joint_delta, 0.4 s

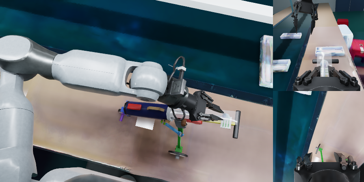R joints 110 23 -148 83 -136 -28 80, 420 -430 359, 11 43 -90, -91 -32 -26, 63. L joints -21 -67 59 -110 -77 33 4, 336 -251 335, 1 -87 -50, -100 -1 0, 21. Camera 136 -28 1060, 28 7 -96, 24 -97 0

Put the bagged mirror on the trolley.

R500500500500500500500499 L476567575464515423516489
